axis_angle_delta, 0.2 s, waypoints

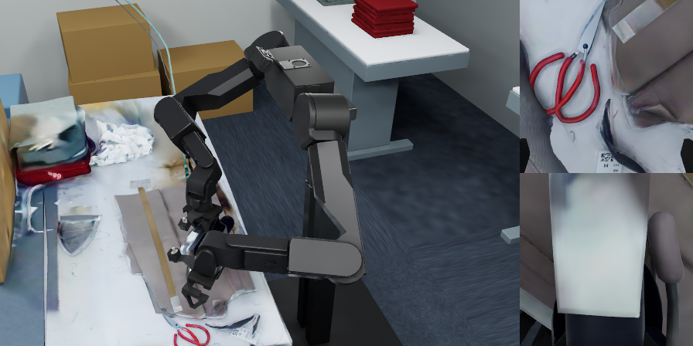R 408 63 119, 0 5 -100, 70 -71 -4, 27. L 469 309 136, 19 -14 -97, -57 -82 1, 99. Base. Camera 620 1348 1219, -24 -79 -56, -96 29 0

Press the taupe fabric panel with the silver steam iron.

right position: -0.3 0.5 0.4; rotation: 0.78 -0.08 0.62 1.7; gripper: 0.0
left position: 0.0 0.0 -0.1; rotation: 0.53 0.10 -0.85 0.4
